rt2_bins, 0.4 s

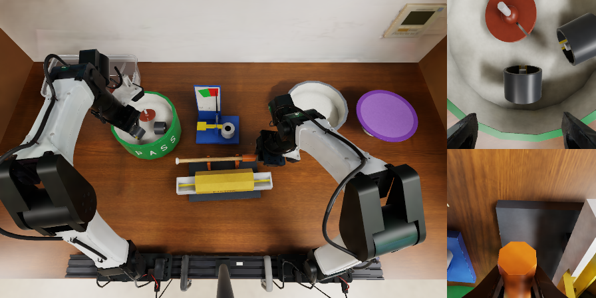R 312 -104 86, 1 35 -94, -100 -7 -4, 20. L 394 293 156, 15 -3 -99, -44 -90 -4, 62. Camera 43 1 785, 39 1 -92, 1 -100 0

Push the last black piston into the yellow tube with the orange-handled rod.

0 128 129 120 127 133 128 235 128 128 128 128 128 128 84
